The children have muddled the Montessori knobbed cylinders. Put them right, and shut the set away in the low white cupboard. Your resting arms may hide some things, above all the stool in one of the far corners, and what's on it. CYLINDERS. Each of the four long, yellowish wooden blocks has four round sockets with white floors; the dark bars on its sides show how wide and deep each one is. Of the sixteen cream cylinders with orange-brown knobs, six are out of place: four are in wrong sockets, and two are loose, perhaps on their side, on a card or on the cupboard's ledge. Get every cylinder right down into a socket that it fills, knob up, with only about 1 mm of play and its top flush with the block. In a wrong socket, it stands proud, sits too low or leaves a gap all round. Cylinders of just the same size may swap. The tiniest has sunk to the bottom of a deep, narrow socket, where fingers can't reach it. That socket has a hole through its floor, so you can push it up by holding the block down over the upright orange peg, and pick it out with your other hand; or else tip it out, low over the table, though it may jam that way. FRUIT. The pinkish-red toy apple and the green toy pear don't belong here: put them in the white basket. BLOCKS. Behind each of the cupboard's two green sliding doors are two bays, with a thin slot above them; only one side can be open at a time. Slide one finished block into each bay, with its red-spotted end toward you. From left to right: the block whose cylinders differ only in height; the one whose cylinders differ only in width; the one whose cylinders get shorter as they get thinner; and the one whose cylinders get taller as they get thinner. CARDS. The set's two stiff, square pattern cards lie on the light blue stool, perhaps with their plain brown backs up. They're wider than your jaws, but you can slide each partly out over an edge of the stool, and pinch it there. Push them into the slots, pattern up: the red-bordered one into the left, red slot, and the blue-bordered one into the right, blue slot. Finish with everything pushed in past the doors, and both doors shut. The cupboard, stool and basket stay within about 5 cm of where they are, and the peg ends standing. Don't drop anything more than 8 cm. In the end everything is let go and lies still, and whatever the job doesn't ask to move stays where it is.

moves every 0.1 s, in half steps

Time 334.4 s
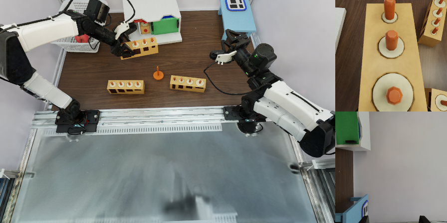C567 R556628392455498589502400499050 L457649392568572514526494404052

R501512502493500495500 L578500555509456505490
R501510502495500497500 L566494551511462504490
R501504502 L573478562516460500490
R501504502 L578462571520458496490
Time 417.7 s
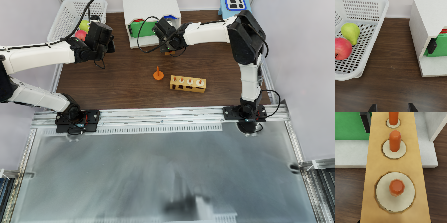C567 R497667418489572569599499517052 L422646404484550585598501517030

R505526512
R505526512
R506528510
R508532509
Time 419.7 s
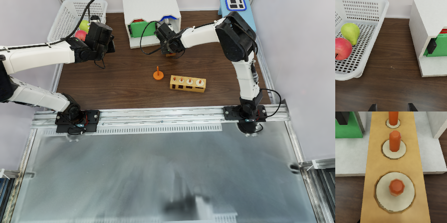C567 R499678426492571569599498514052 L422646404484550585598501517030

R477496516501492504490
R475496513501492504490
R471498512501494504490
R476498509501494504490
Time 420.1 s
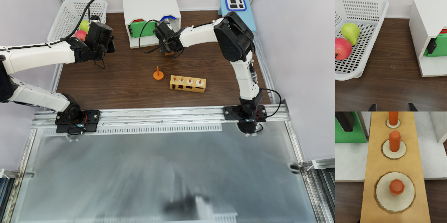C567 R497678428491571570599498515052 L422646404484550585598501517030

R483500504500494503490
R487498500498494501490
R487498500498494501490
R487498500500494503490
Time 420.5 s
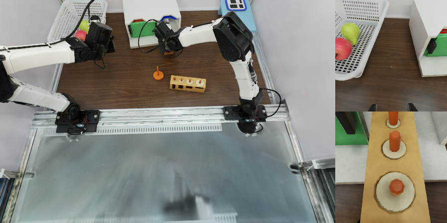C567 R496678428491571570599499515052 L422646404484550585598501517030

R489500499498494501490
R492502499498494501490
R492500499
R493500501
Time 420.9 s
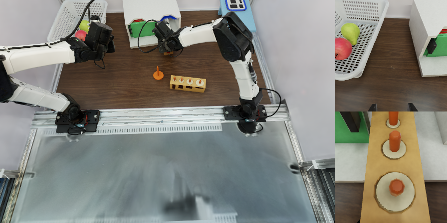C567 R495678428489571569599499517052 L422646404484550585598501517030

R496498501
R497498503
R497498503
R497498503
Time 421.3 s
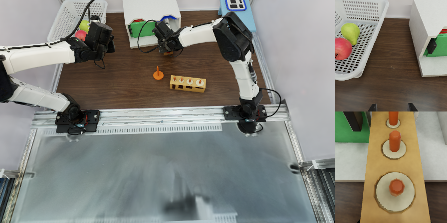C567 R495678428488571569598499518052 L422646404484550585598501517030

hold
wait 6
R501504502
R503510500
R501514502
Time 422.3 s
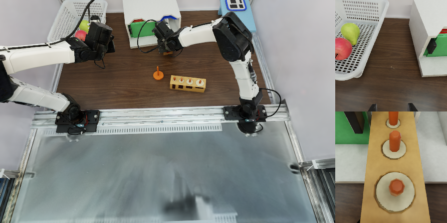C567 R494678428488571569598500518052 L422646404484550585598501517030

R503518503
R504522505
R505522506
R505520509
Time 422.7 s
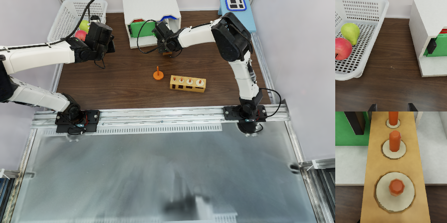C567 R494679429487570570598500517052 L422646404484550585598501517030

R504520515
R504518515
R506518516
R506518513495498497490
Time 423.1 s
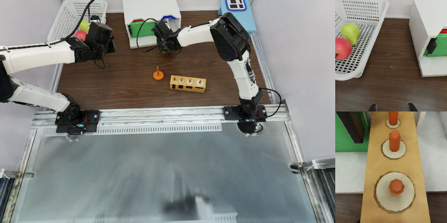C567 R493679432487569571599501517052 L422646404484550585598501517030

R507518512495498497490
R507518512495498497490
R507516512493498495490
R507514512493498495490
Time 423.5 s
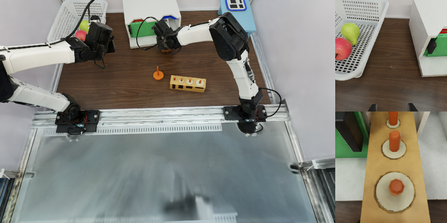C567 R493679435487569571599502517052 L422646404484550585598501517030

R507512512493498495490
R508510509493498495490
R506508508493498495490
R506506510495498494490
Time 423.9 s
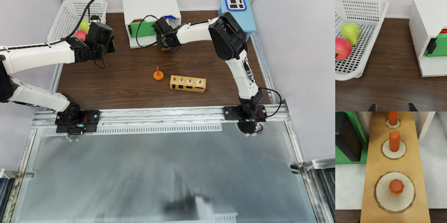C567 R492679437487569571599502517052 L422646404484550585598501517030

R507504512495498494490
R507504512495498494490
R507502512495498494490
R506502510493498495490
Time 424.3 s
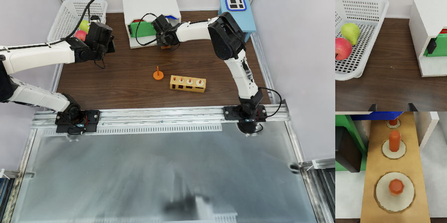C567 R492678440487569571599501517052 L422646404484550585598501517030

R506502510493498495490
R508504506493498495490
R508506501496498495490
R509508495496498495490
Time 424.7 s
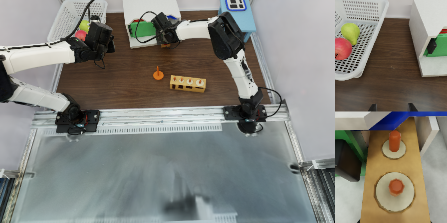C567 R492677442487569571599501517052 L422646404484550585598501517030

R509508495496498495490
R509510495496500495490
R509510495496500495490
R509508495
R507508496
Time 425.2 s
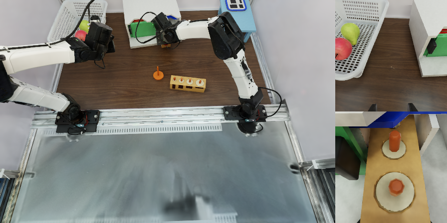C567 R492678441488570570599500517052 L422646404484550585598501517030

R506506498
R504504499
R503504500
hold
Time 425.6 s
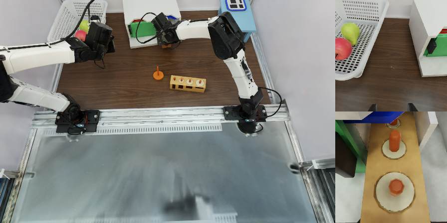C567 R493678441488571570599499517052 L422646404484550585598501517030

hold
hold
hold
R499502498498500501517
R499500498500500500517
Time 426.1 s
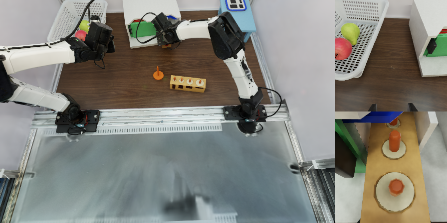C567 R493678441488571570599500517060 L422646404484550585598501517030

R499500498500500500516
R500504497
R503506495
R503506495
R505508493
R509486477
